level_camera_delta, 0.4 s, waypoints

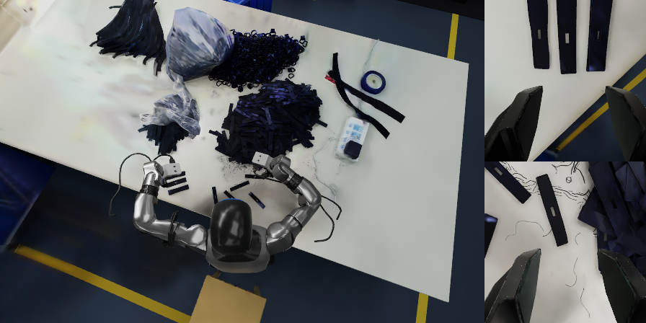R 88 1040 311, -32 94 11, 38 2 93, 44. L -345 1039 268, 1 100 -1, 30 -1 -95, 49. Camera 1133, -1 95 32, 100 1 0

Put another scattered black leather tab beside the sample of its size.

R461552497493464460501 L501498502500500500501
